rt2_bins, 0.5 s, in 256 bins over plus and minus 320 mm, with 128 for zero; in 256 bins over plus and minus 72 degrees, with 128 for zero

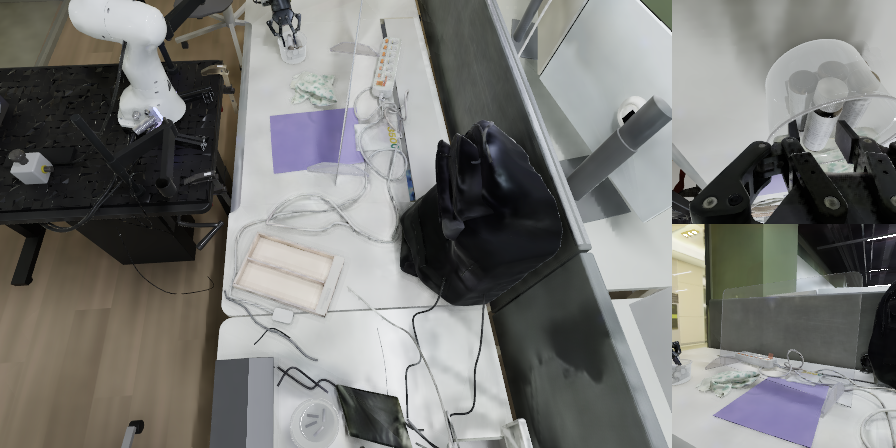R 430 332 65, 17 -57 -80, 98 11 14, 40. Camera 522 -1002 1092, 3 46 -89, 100 -6 1

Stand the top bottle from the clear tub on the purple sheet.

0 128 128 128 128 128 128 255
